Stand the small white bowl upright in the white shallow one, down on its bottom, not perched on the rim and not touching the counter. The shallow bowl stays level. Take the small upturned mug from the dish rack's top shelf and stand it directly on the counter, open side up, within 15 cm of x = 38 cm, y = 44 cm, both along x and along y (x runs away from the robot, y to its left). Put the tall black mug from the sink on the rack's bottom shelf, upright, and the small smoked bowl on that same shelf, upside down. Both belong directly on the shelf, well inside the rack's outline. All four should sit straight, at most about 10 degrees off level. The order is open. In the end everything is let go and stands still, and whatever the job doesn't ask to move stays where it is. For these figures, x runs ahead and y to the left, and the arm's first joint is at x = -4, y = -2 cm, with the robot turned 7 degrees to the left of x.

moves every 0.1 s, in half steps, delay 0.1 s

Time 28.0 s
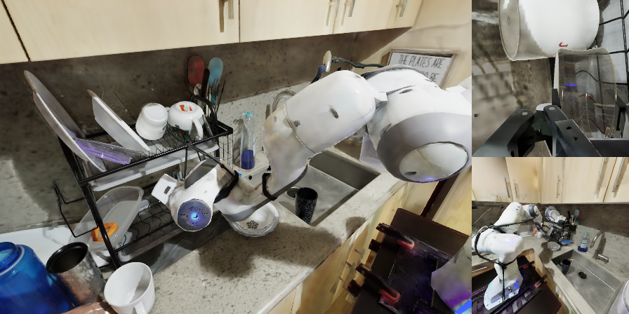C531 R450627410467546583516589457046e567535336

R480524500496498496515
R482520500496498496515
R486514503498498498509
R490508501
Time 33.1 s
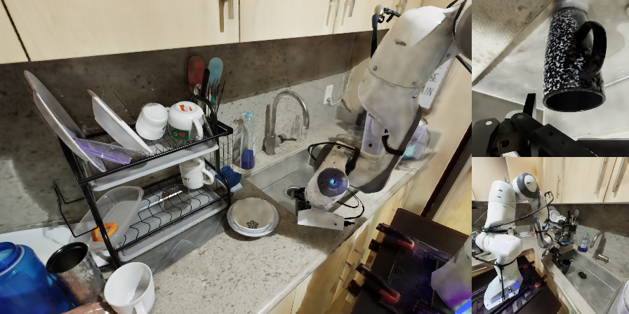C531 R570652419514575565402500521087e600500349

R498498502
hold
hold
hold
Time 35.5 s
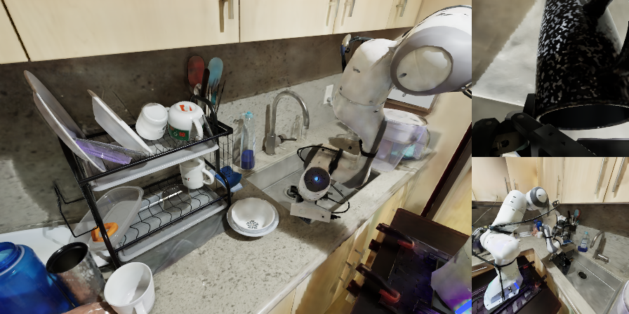C531 R574665439520574565404499529088e591513362

R498510498498498500460e509502515
R498506500498500500460e512500517
R500506498498500500460
R499480494498500500460
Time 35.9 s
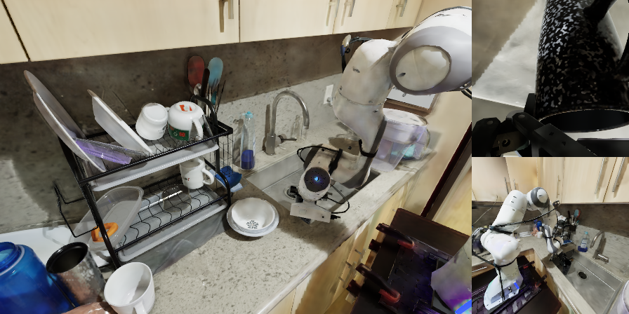C531 R574665440519574564404499529086e591513363

R497452490
R495412485
R496372483496496498490
R492334477493492493490
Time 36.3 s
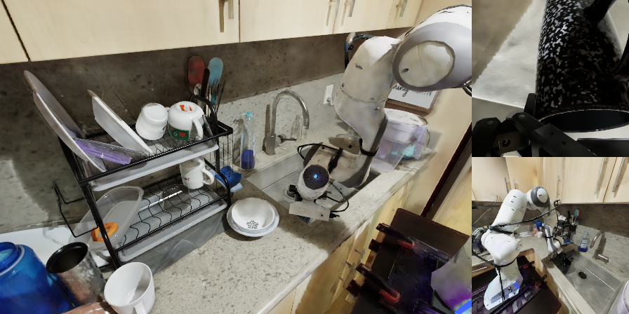C531 R573662440519575564404499529086e594511363

R493310469491486491490
R490298459487480487490
R491296451486476484490
R477308431488474485490
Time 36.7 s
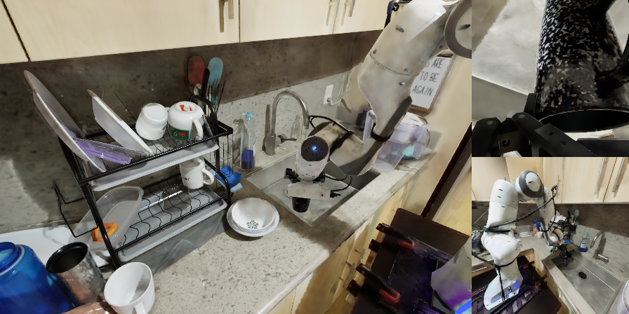C531 R567641439516578561402503522086e607499356

R460322415491474485490
R440346399497474490490
R427368390503476492490
R417388385507478495490
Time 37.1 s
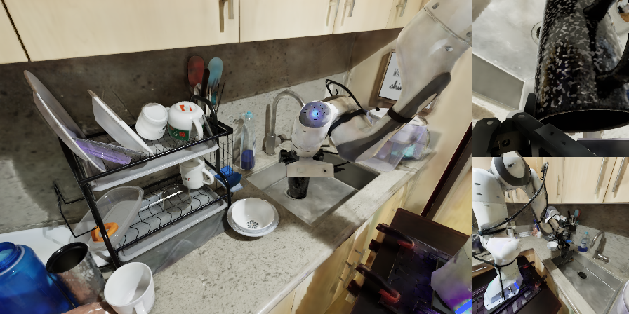C531 R556617431511579561401507509086e623490345

R411402386510480497490
R407414388514482499490
R400420393516484502490
R392424398520486504490
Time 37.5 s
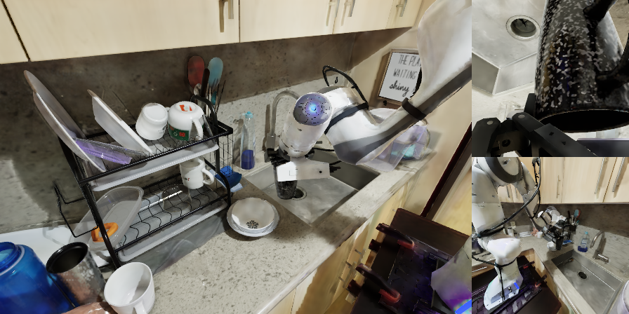C531 R539605415502575566400506497086e628488338

R385426402521488506490
R381432403521486508490
R375438407523484508490
R371448410523482508490
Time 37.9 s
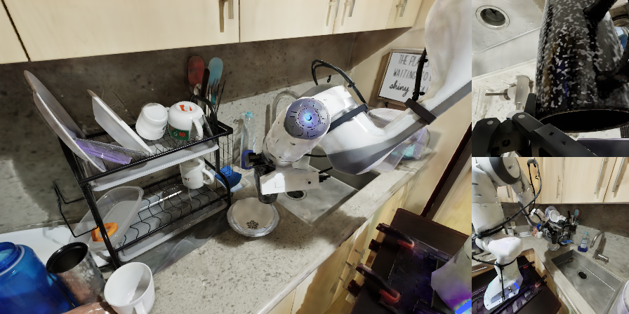C531 R519595396491568572401502486086e624488334

R366454412523480508490
R363462409523478508490
R361466409523476508490
R359474407523474508490
